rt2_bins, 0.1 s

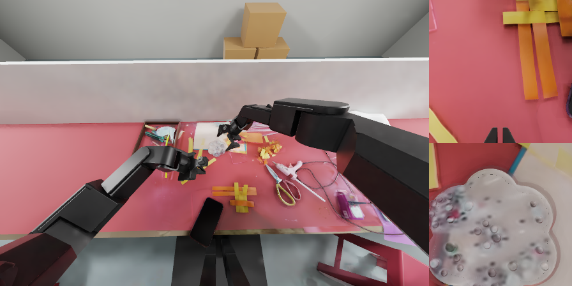R 547 -23 36, -27 58 -77, 90 43 1, 100. L 354 73 124, -6 -64 -77, -100 9 1, 3. Base. Camera 217 26 617, 49 0 -87, -1 -100 0

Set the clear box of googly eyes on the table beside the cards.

0 127 128 127 128 128 128 0 128 128 128 128 128 128 248 128 128 128
